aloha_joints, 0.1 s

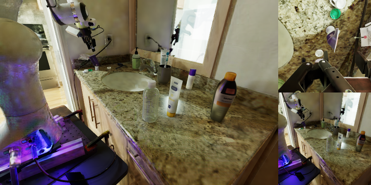R joints 14 13 30 -119 -20 151 55, 490 453 174, 30 20 -93, -6 98 20, 52. Camera -17 -506 327, 66 61 -45, 68 -73 2
[0.247, 0.230, 0.518, -2.071, -0.353, 2.628, 0.965, 0.59]

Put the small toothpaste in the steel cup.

[0.225, 0.178, 0.535, -2.132, -0.303, 2.643, 0.942, 0.60]
